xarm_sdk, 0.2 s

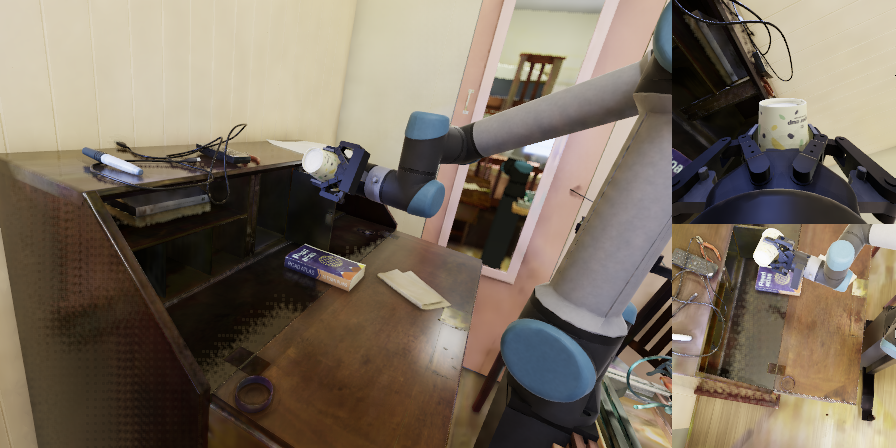R 585 -54 282, 97 -22 -1, -7 -35 93, 71. Camera 192 670 433, 39 -86 -33, -87 -46 16
arm.set_servo_cartesian([585.2, -53.6, 282.2, 90.5, -21.0, 76.9])
arm.set_gripper_position(712)

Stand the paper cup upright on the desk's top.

arm.set_servo_cartesian([572.9, -75.0, 333.0, 89.6, -5.3, 77.5])
arm.set_gripper_position(710)
